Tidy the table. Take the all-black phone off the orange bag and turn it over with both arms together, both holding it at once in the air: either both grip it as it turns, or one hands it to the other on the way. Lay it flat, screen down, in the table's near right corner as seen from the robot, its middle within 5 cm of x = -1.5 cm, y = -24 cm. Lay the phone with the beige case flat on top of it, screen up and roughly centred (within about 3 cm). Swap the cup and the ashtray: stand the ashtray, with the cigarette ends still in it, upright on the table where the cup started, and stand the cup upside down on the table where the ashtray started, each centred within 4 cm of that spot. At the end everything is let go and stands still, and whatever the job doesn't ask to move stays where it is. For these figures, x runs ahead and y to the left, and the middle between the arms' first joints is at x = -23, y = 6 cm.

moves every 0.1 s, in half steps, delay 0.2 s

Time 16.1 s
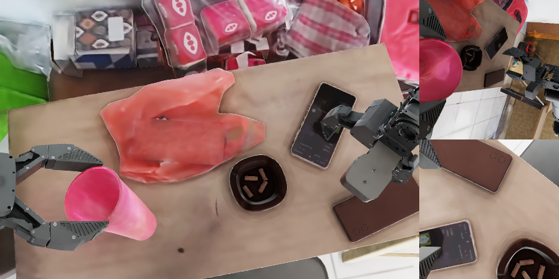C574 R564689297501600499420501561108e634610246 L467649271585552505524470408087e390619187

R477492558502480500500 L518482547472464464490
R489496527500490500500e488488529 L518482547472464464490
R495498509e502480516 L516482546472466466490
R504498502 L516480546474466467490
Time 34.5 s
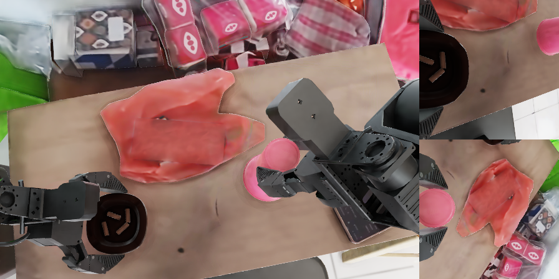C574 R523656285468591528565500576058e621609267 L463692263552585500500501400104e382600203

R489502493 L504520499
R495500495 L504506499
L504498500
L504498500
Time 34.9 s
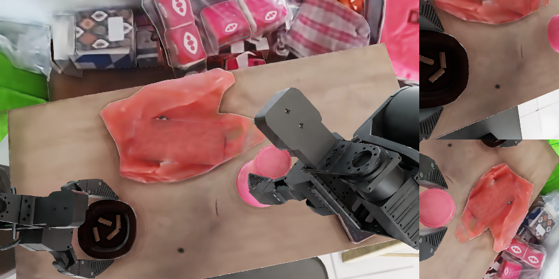C574 R521657283468591528565499576058e619608269 L460697261552585499499500400104e382600202

L504498500
L504498500
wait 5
R500516500 L500506500
R500534500 L500512500
R502546496 L500514498
R505546495e509504489 L500514498
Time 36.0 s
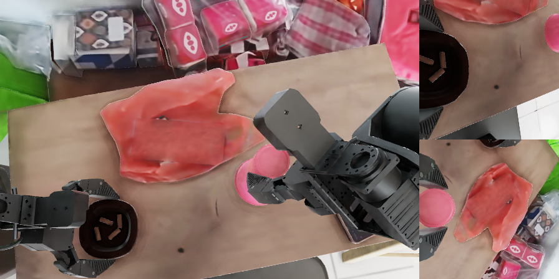C574 R520658284468590529565499576058e619608269 L460698261553585500499501400104e382600202

R504534497e509496493 L500512498
R504520499 L498512498
R502510502500500500532 L499508496498500502514
R502506500498500500532 L499504496498500502505
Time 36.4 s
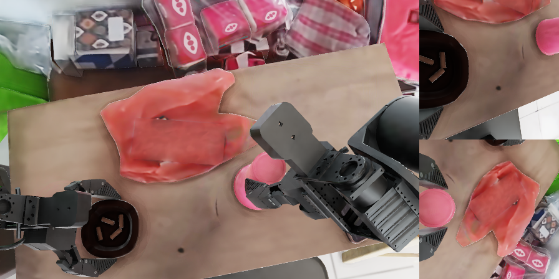C574 R520665283468590528565499576058e620610267 L460700262553585500499501400104e383602203

R504504500498500500527
R504502500500500500512
R504502502
hold
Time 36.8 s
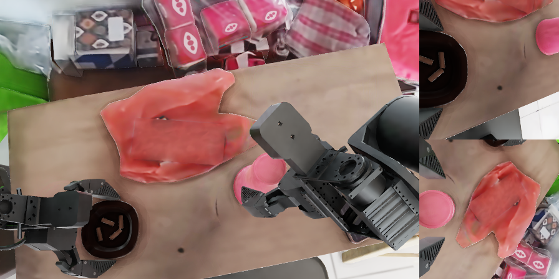C574 R520666283468591527565500576087e620610267 L460700261552585499499500400107e383602203

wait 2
R507488495 L492488501
R509474491 L486478500
R516446488 L471452503
R520426486 L463434504
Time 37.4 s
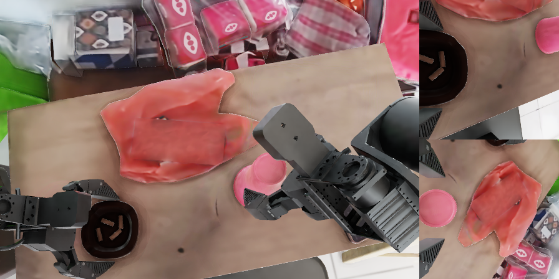C574 R521665282468591527565500576089e621608267 L459699261552585499499499400107e383601202

R520412488 L463420508
R519406490 L469414506
R512426497e513440508 L477432505
R506450503e509450505 L485456506
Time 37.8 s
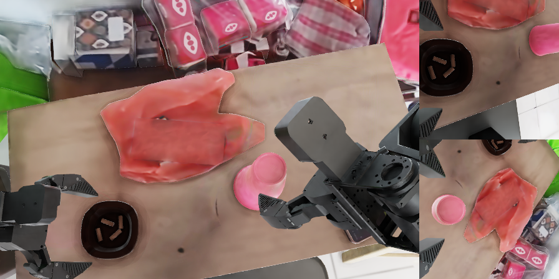C574 R526650278468591526565501576089e624601267 L453686260552585498499498400107e381593197

R504476502 L496480503
R500492502 L498492504
L500498500
hold
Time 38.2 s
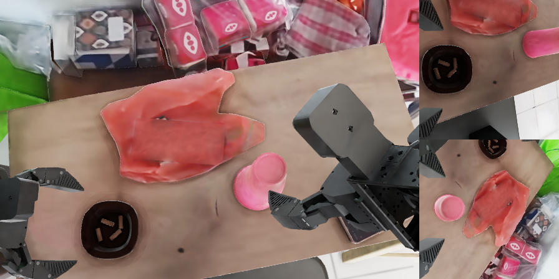C574 R527642278468591528565500576089e626594268 L450678261552585499499499400107e381588194

hold
hold
hold
hold
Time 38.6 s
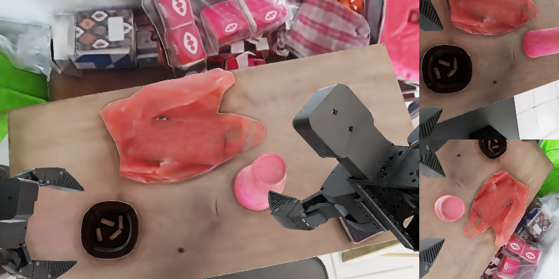C574 R527642278468591528565500576089e626594268 L450678261552585499499499400107e381588194

hold
hold
hold
hold
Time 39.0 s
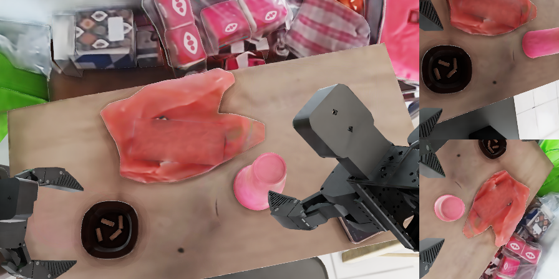C574 R527642278468591528565500576089e626594268 L450678261552585499499500400107e381588194

hold
hold
hold
hold
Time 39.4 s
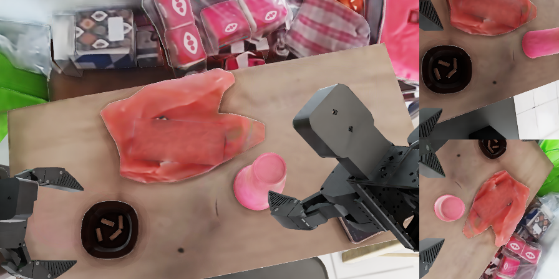C574 R527642278468591528565500576089e626593268 L450678261552585499499500400107e381588194

done
